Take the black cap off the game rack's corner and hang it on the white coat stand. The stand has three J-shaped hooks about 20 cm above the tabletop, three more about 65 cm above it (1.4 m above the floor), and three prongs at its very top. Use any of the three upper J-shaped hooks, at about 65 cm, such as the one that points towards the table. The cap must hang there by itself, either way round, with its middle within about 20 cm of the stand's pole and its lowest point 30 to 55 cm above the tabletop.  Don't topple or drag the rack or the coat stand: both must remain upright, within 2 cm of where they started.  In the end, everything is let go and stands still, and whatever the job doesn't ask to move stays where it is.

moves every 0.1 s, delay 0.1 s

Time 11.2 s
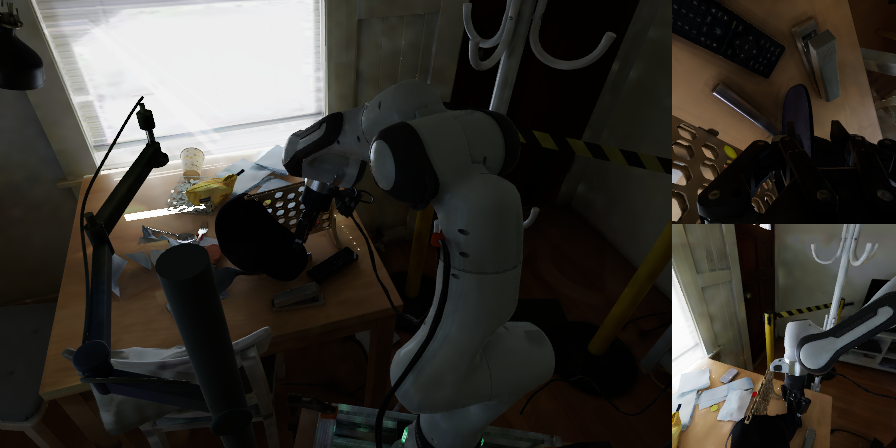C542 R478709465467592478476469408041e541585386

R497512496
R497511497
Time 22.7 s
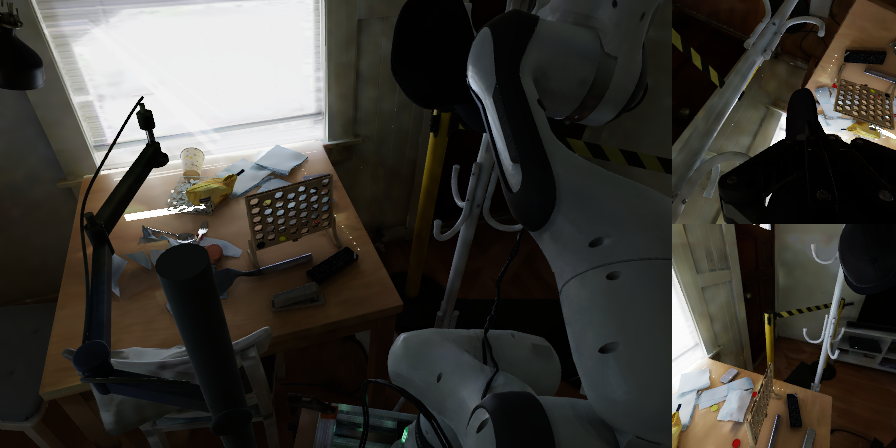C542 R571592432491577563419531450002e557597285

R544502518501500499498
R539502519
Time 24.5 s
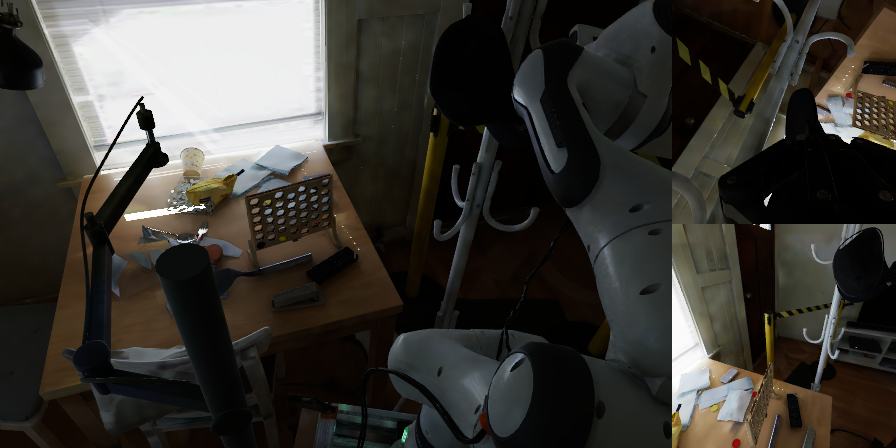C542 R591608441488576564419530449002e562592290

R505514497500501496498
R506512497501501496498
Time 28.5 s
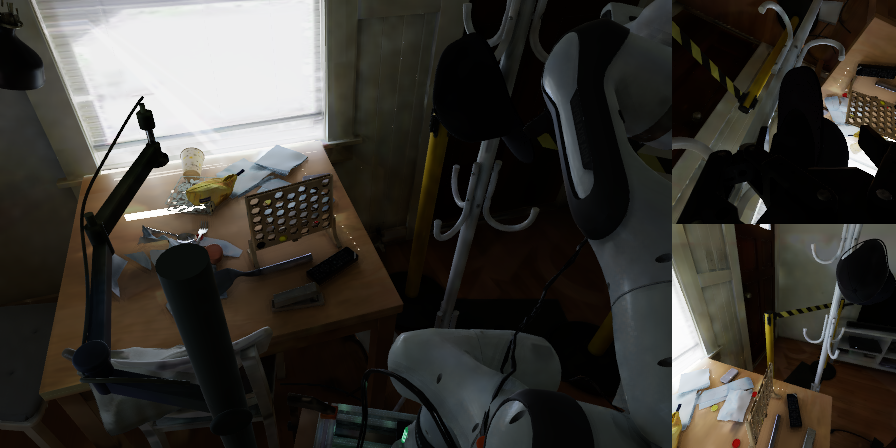C542 R593592424490575565420532450088e561599283

R506483486
R505495497
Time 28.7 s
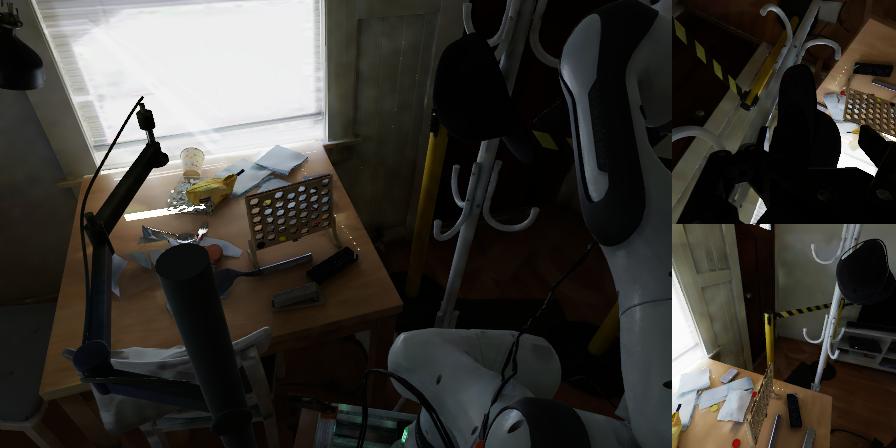C542 R594587420490575565420533450088e560600282

R504501501
R504501502
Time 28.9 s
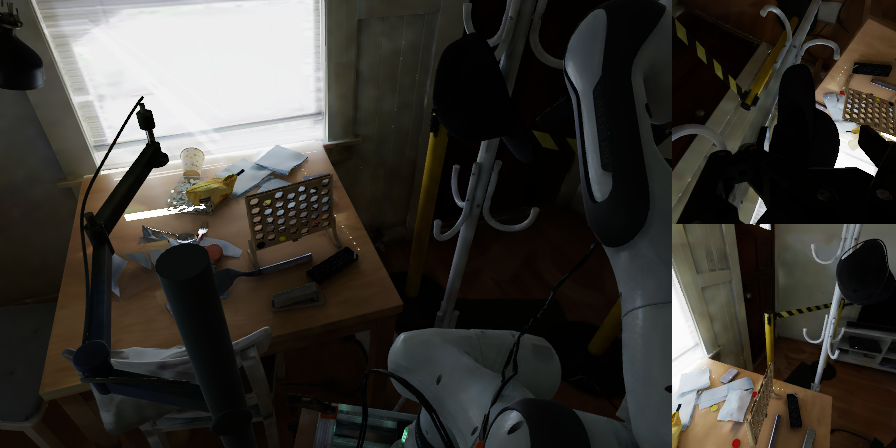C542 R594587420490576565420532450088e560600283

R504500502
R504499502
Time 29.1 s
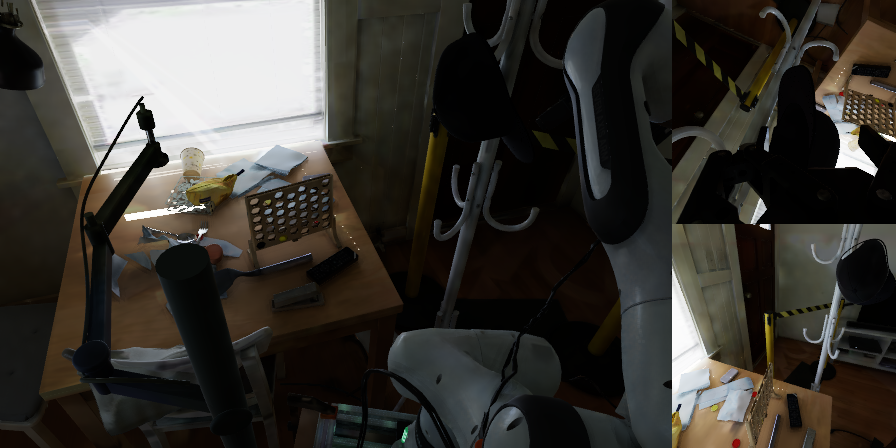C542 R594588420490576564419532450088e560599283

R502499501
hold
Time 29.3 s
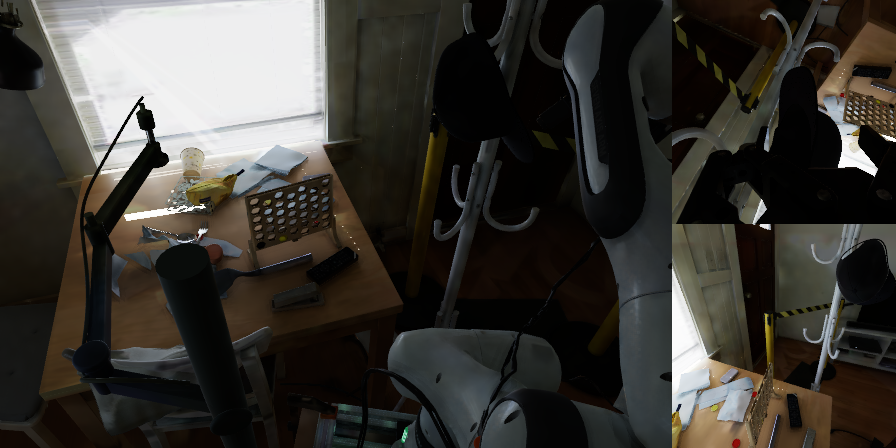C542 R595587421491577564419532450088e560598284

hold
hold
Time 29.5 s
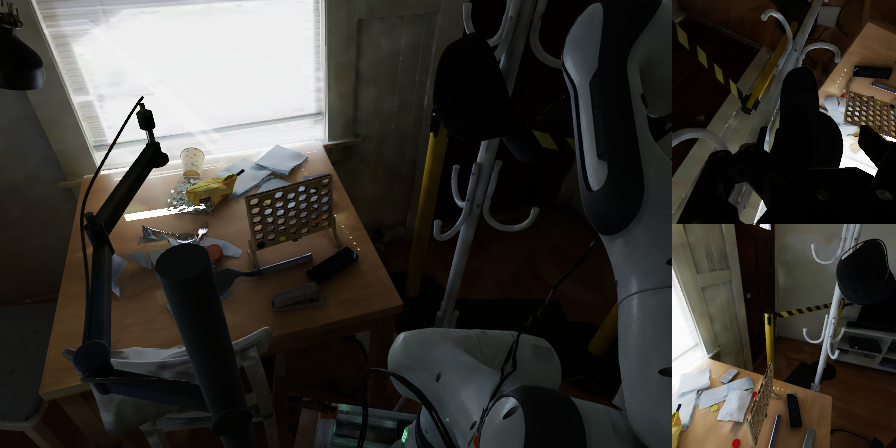C542 R595587421491577564419532450088e560598284

hold
hold
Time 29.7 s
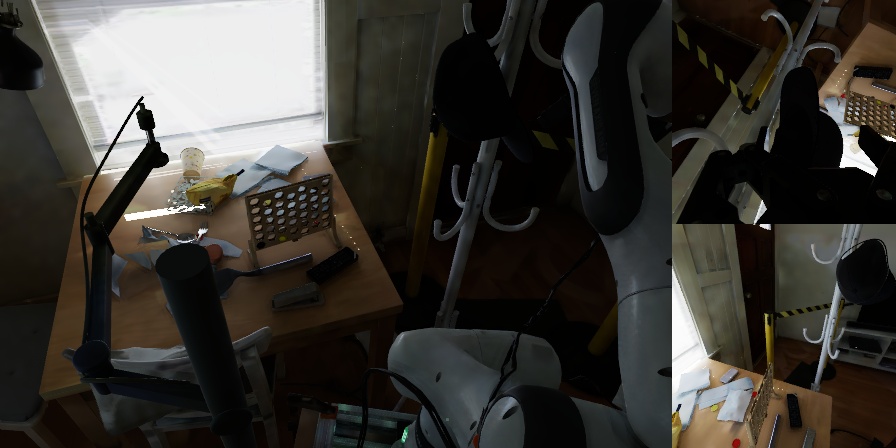C542 R595587421491577564419532450088e560598284

hold
hold
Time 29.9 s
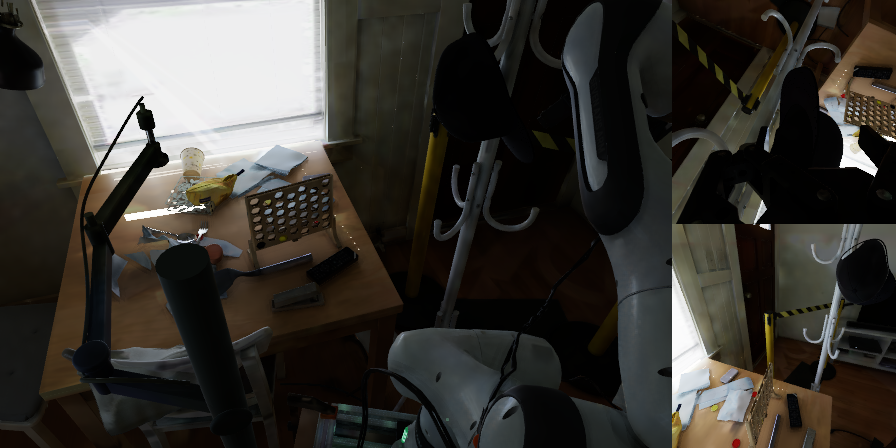C542 R595587421491577564419532450088e560598284

hold
hold
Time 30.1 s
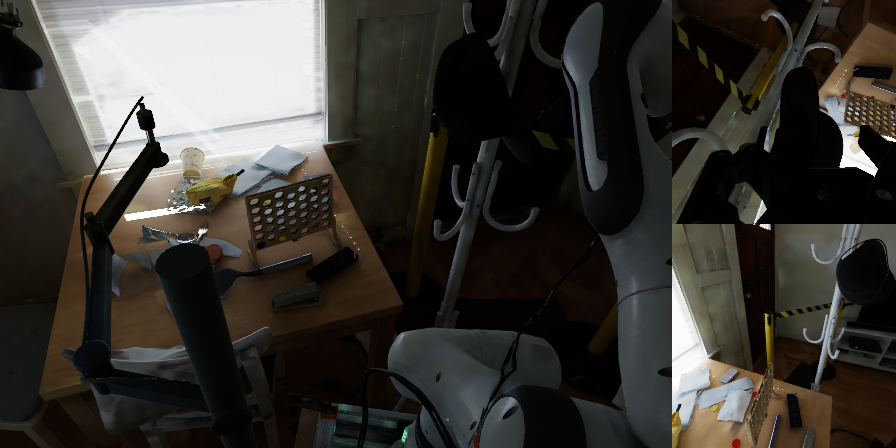C542 R595587421491577564419532450088e560598284

hold
hold
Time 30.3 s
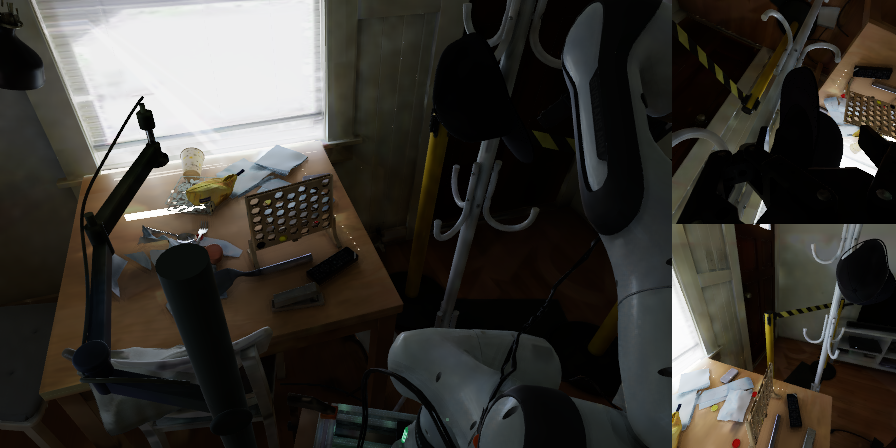C542 R595587421491577564419532450088e560598284

hold
hold
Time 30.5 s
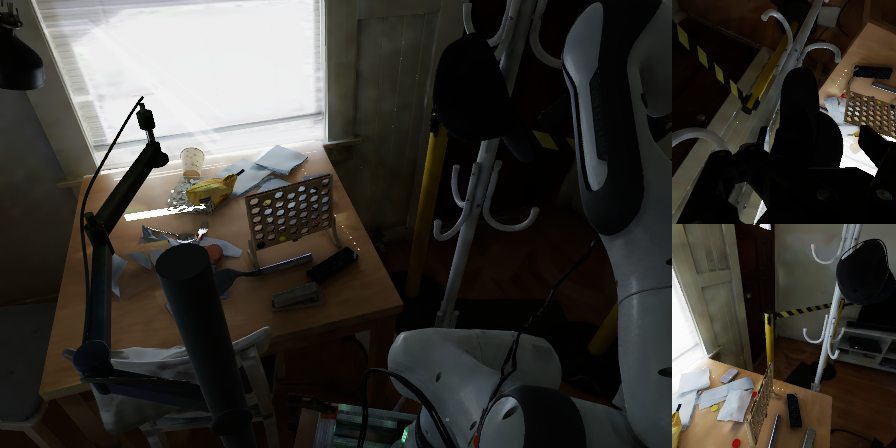C542 R595587421491577564419532450088e560598284

hold
hold
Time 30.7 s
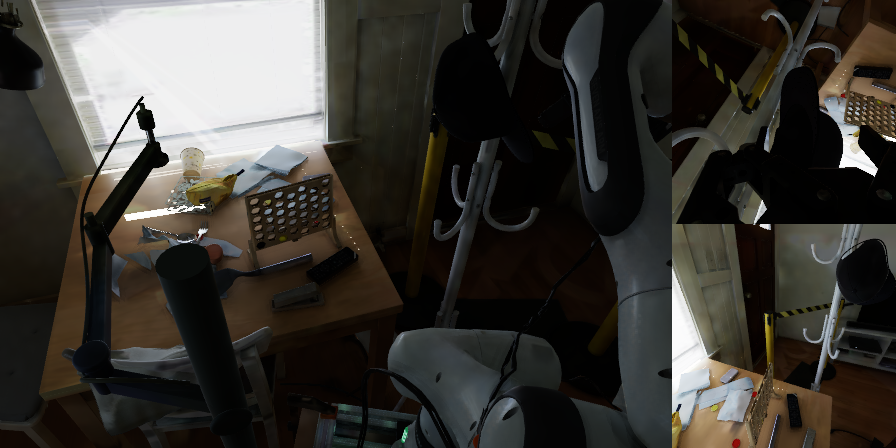C542 R595587421491577564419532450088e560598284

done
